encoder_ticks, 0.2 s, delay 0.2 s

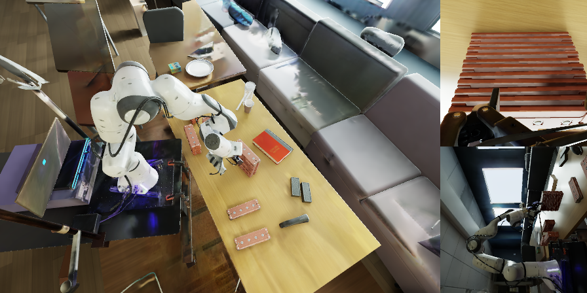R joints 0 15 12 -139 86 173 -107, 527 69 188, 38 26 -89, -53 85 2, 89. Camera 379 -481 1173, 6 53 -84, 100 -10 1
2044,2219,2185,466,3029,4015,830,89

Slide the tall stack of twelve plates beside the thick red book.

2029,2324,2172,552,3333,4004,480,89
